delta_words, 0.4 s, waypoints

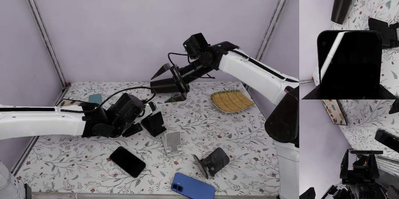R 36 390 516, -84 55 -5, 50 72 -48, 95. L -76 484 477, 15 57 81, 42 70 -57, 72. Camera 668, -1 65 76, 100 1 0

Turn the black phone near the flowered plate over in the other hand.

R left 14 down 11 away 2 tipaway 1 L right 5 up 38 away 12 tipaway 6 ccw 2 tipright 4 close 41
